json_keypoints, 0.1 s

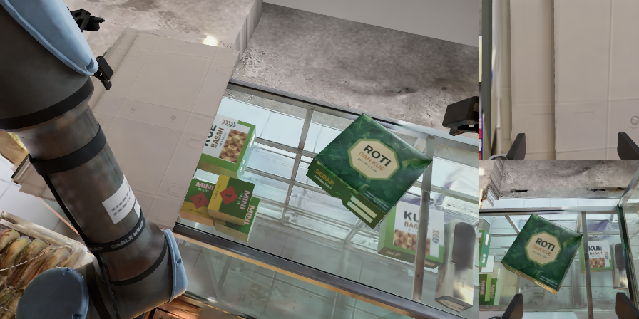R 372 -226 411, 47 1 -88, 0 -100 -1, 88. L 520 590 71, 2 -12 -99, 6 -99 13, 87. Camera 5 -2 811, 49 17 -86, 32 -95 0
{"right": {"points": [316.0, -226.7, 516.9, 372.5, -172.0, 411.5, 372.0, -279.6, 410.3]}, "left": {"points": [517.7, 604.7, 189.8, 523.5, 536.8, 77.5, 517.4, 642.8, 64.0]}}

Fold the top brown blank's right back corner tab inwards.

{"left": {"points": [521.2, 609.1, 172.3, 525.5, 541.0, 60.0, 519.0, 647.0, 46.5]}}
